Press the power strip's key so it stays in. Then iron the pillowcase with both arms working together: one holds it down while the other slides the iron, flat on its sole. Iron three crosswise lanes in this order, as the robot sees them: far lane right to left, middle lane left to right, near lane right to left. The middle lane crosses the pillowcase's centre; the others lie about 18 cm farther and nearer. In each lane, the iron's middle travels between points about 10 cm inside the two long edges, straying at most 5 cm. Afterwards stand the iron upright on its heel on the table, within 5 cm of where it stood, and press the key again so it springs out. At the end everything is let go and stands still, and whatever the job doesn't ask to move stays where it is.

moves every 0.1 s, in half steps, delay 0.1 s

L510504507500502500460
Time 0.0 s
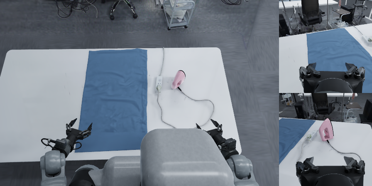C568 R599774324473557578595504531090e615705174 L435767320521555580597498475090e433730175

L520506514497502501460
L545514532496504503460
L568518548496508503460e436520551
L595524564495512502460e391514582
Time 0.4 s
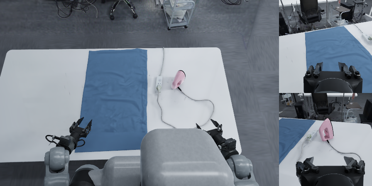C568 R599774324473557578595504531090e615705174 L440770324521558579597499474043e428732181

L607530572494514504464
L615534574492514503480
L612542570491514504495e356478696
L610542571490516506500e403492709
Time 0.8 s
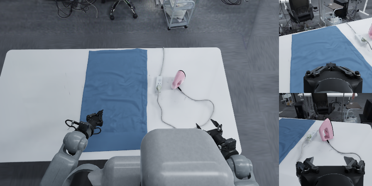C568 R599774324473557578595504531090e615705174 L461775340526561575595499468000e402732206

L606542574490516506500
L603538579492514507500
L604538577493512505500
L605536580495512506500
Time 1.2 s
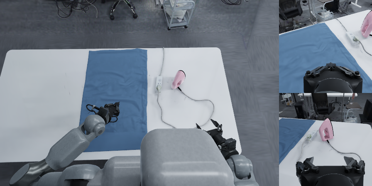C568 R599774324473557578595504531090e615705174 L483783354531567568591500459000e393733246

L603538579492512507500e544498670
L602536583492512507500e557488663
L598536585494512508500
L599540584494512508500
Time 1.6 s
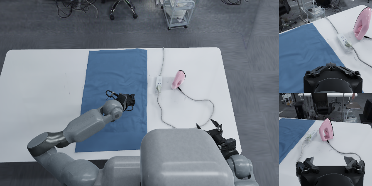C568 R599774324473557578595504531090e615705174 L505790370534571561587500451000e403734278

L598540581493510505500
L588538578493510505500
L582536573493508505500e589468594
L562530563495506506500e576466576
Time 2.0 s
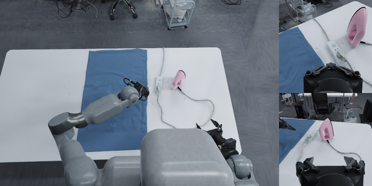C568 R599774324473557578595504531090e615705174 L526797384538575554583499444000e420732300

L550524552496506507500
L527518536
L518512522
L504508511e510474521
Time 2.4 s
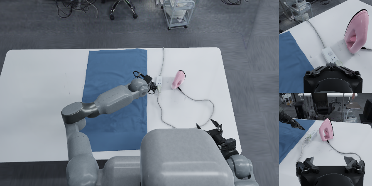C568 R599774324473557578595504531090e615705174 L536801393537577551581500441000e432728311

L503504504e500474518
L496498504
L495500502
hold
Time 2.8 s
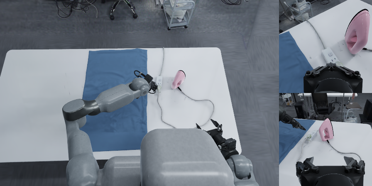C568 R599774324473557578595504531090e615705174 L537801393537578551581500441000e433725313

hold
hold
hold
L507508508
L516514517
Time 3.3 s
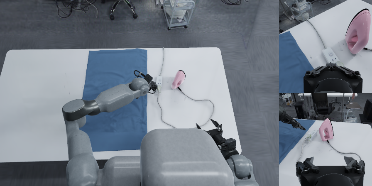C568 R599774324473557578595504531090e615705174 L537802394537578551581501441000e434725313

L531528536e550478530
L541538552e570474538
L531540554
L521538547
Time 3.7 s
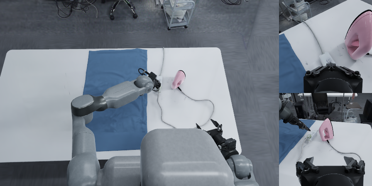C568 R599774324473557578595504531090e615705174 L544807400538577551580500441000e443722318

L506534528
L501532512e523492507
L496528500e512490508
L498518499
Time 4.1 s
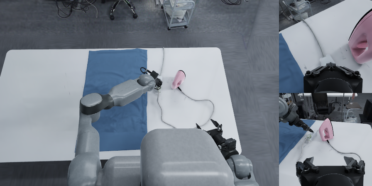C568 R599774324473557578595504531090e615705174 L546813405537577551581500441000e451722320

L498512499
L499510497
L498510495
L498510495
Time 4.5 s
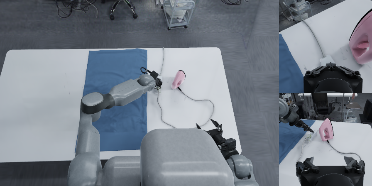C568 R599774324473557578595504531090e615705174 L546813406537577552581501441000e451721320

L498510495
L498510495
L498508495
L498508495
L498508495
L498508495
L498508495
L498508495
L498508495
L496496494
L496482494
L489452481498502499540
L484424474499502497540
L498424468510500489540e436470499
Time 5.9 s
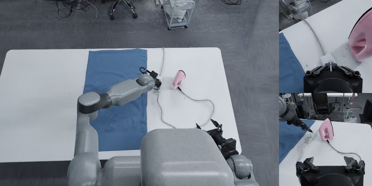C568 R599774324473557578595504531090e615705174 L543809403536578550581501441017e447719320

L520438461520502483534e443486489
L544472444532504476521
L559488445543502468511
L568510427544504462500
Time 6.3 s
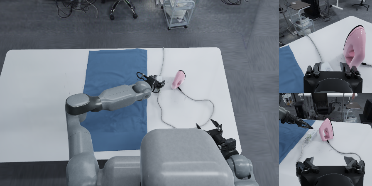C568 R599774324473557578595504531090e615705174 L547797398546560565582501442059e436720317

L567506431548502459500
L551510443541500467500e524590445
L544512453531500475500e534578450
L524506479520498483500
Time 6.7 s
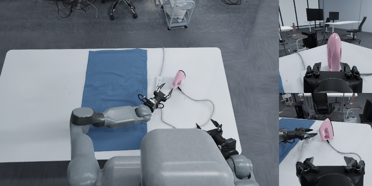C568 R599774324473557578595504531090e615705174 L559797385558523578580500440060e438736307

L513502491513498488500
L505500498507498495500
hold
hold
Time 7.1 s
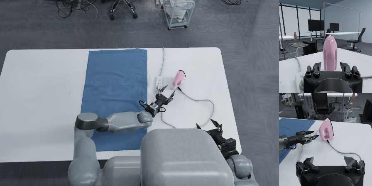C568 R599774324473557578595504531090e615705174 L562797383558513580581499441060e441742303

hold
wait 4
L494500504494500504460
L486502506489500508460
L470496516479502514460
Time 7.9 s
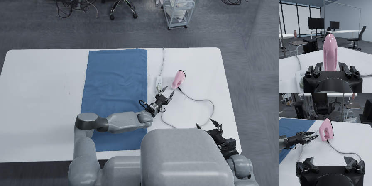C568 R599774324473557578595504531090e615705174 L561799383558516580581499442041e440740304

L458498521470502523469
L442492531461502529481
L435492530453502535494e463440528
L435486536457500532500e481446529
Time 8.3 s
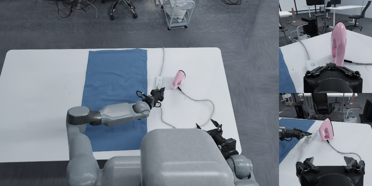C568 R599774324473557578595504531090e615705174 L550802387552548571581500441000e434731309

L445486533461500528500
L461498536470500523500
L475504546477500520500
L503520551486500511500
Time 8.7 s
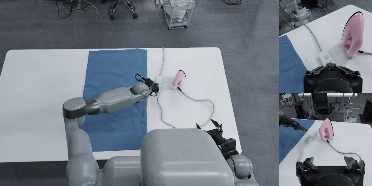C568 R599774324473557578595504531090e615705174 L541803393540574554581500441000e435722315

L521528564496498504500e572472534
L523536552e571478529
L515532546
L503526529
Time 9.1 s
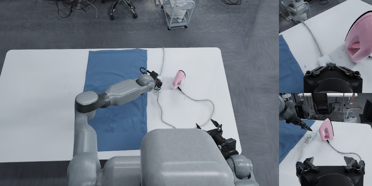C568 R599774324473557578595504531090e615705174 L546808403538577551580499441000e447718321

L498522513
L495516502
L498506499
Le504492504
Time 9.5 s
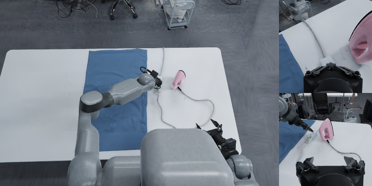C568 R599774324473557578595504531090e615705174 L546811405537578551581500441000e451719321

Le504490504
hold
hold
hold
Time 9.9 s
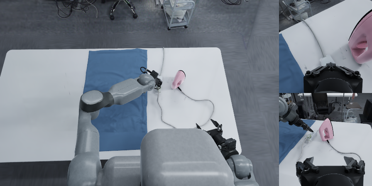C568 R599774324473557578595504531090e615705174 L546812405537578551581500441000e451718322

hold
L500502500
L500504500
L500508500
L500510500
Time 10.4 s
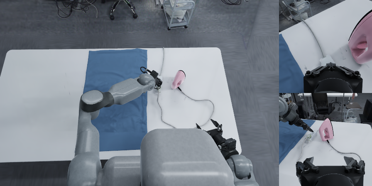C568 R599774324473557578595504531090e615705174 L546812405537578551581500441000e451717322

L501512498e509492505
L499514497e509492505
L497508501
L497508501
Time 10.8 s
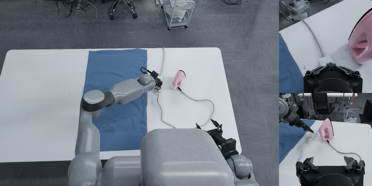C568 R599774324473557578595504531090e615705174 L547813405538577551581500441000e452717322

L496508500
L496508498
L496508498
L496508498
L496508496
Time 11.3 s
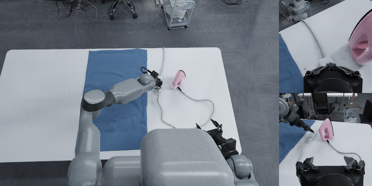C568 R599774324473557578595504531090e615705174 L547813406538577551581500441000e453717322

L496506496
L497506496
L496506496
L497506496
L497506496
L497506496
L497504496
L497504496
L496504498
L496504498
L497504496
L497504496
L496504498
L496504498
L499504497
L499504497
L499504497
L498504499
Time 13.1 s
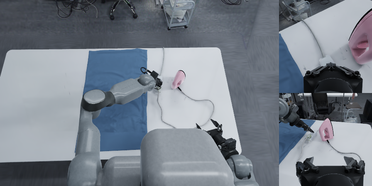C568 R599774324473557578595504531090e615705174 L547813406537577551581500441000e453717322

hold
hold
hold
hold
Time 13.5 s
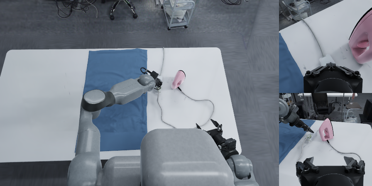C568 R599774324473557578595504531090e615705174 L546814405537577551581500441000e453717322

hold
L500490500
L500482500
L496468496
L496452496
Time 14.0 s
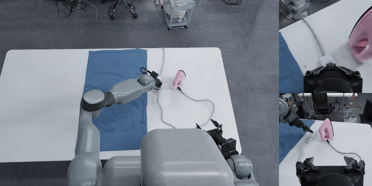C568 R599774324473557578595504531090e615705174 L545814404536578550581500441000e452716322

L503450499
L511458501
L510472503
L507478508e501482507
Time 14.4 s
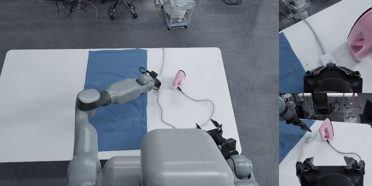C568 R599774324473557578595504531090e615705174 L544810402536579550581500441000e448714323

L508480511e504482506
L508482511
L512482508
L512482508
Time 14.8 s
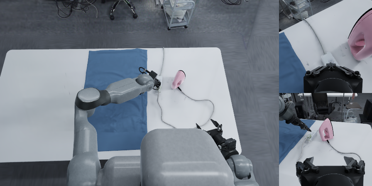C568 R599774324473557578595504531090e615705174 L543809402536579550581500441000e447713323

L510484507
L507492504
L504496502
hold
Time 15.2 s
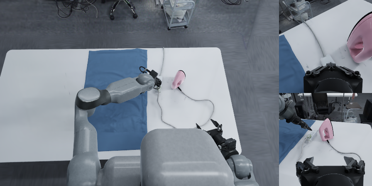C568 R599774324473557578595504531090e615705174 L545807403537578551581500441000e447712323

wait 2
L496486496500500500540
L493474492500500500540
L497460480507500495540
L505454469515500488534
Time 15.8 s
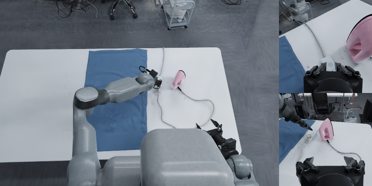C568 R599774324473557578595504531090e615705174 L544803402537577552581500441033e445711323

L529472452530504477521
L550492445541504467512
L560516425544504462500
L562518426548502459500
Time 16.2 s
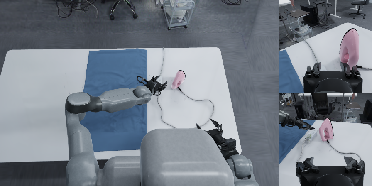C568 R599774324473557578595504531090e615705174 L551795396551552569581500441060e437718318

L550520436541502467500
L540524448532502476500e532586451
L522516475522500484500e523562463
L508516488510498489500
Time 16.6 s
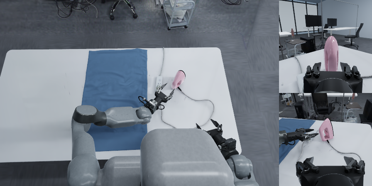C568 R599774324473557578595504531090e615705174 L561796384560517578579499439061e440733310

L501506498506498496500
L497506501
L498506499
L498506499
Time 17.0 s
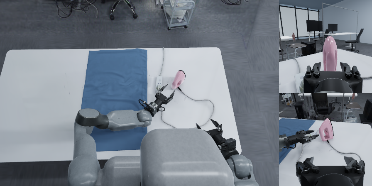C568 R599774324473557578595504531090e615705174 L562797384560512579580499440061e442737307

L499504497
L498504499
L500504500
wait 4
L507502508
L512504515
L526506533
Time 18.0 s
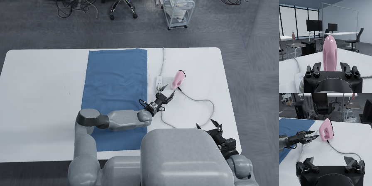C568 R599774324473557578595504531090e615705174 L563798384560512579579499439061e444738308

L535508551
L532504552e546518494
L522506545e537520489
L509508531
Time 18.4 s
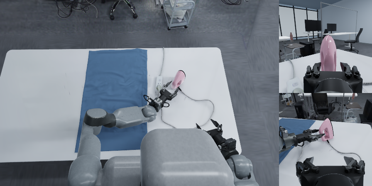C568 R599774324473557578595504531090e615705174 L570799392561512578579499439061e452740308

L507502521
L501500512
L501500507
hold
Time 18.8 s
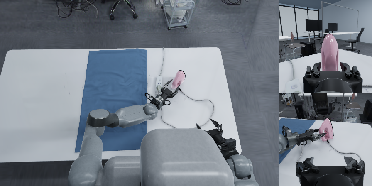C568 R599774324473557578595504531090e615705174 L571800395560512579580499439061e455741307

hold
hold
hold
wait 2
L500498500500500500460
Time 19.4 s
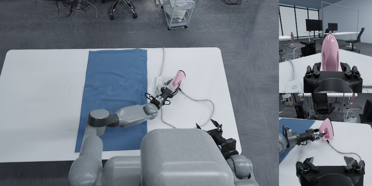C568 R599774324473557578595504531090e615705174 L571800395560512579580499440061e455741307

L500498500500500500460
L500500500500500500460
L500500500500500500467
L500500500500500500467
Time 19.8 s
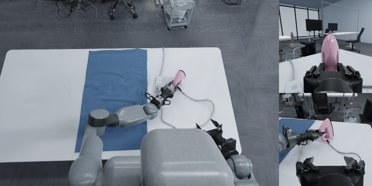C568 R599774324473557578595504531090e615705174 L571800395560512579580499439034e455741307

L500498500500500500467
hold
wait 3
R489506499500496500460 L498488499
R478512500500494500460 L497476501497500501490
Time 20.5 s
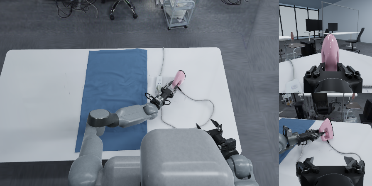C568 R599774324472557578595504531085e616705174 L571800395560513579580499440034e455740308

R449526499498486499460 L495444502495498502490
R426536501498480499460 L495412506493496501490
R397548500500474500460 L485382508487494503490e440468512
R382558499500470500464 L472376506481492506490e436466508
